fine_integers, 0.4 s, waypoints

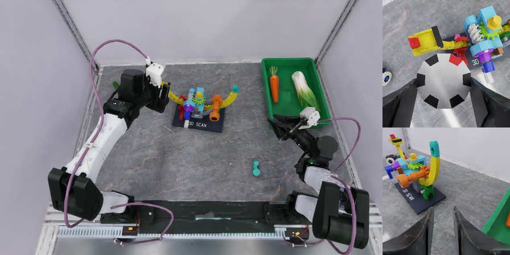R 295 -234 202, 75 64 15, 65 -76 0, 24. L 376 178 234, 75 -36 -55, -47 -88 -5, 70. Camera -149 24 948, 48 4 -88, 1 -100 -4
29470,-23399,20218,-16552,-6116,-19246,2449,37585,17824,23366,25256,-6626,13890,6966

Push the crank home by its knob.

29469,-23369,20218,-16553,-6120,-19228,2438,37676,11193,25430,23125,-10237,12529,5374
